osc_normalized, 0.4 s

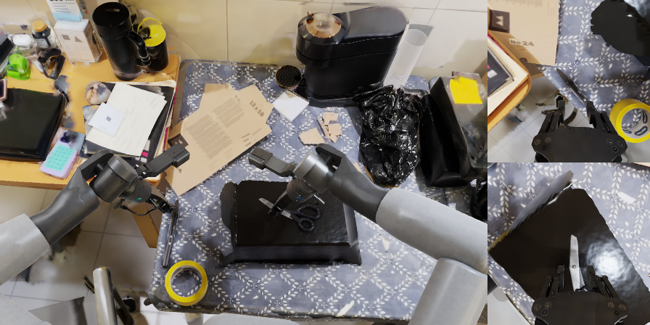R 469 -49 139, 13 23 -97, 86 -51 -1, 35. L 445 235 156, 26 -23 -94, -68 -74 0, 34. Camera -2 19 1200, 48 3 -87, 9 -100 2

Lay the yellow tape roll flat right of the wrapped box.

[-0.047, 0.000, 0.172, 0.001, -0.003, 0.000, 0.01, 0.000, 0.000, 0.000, 0.000, 0.000, 0.000, 0.09]
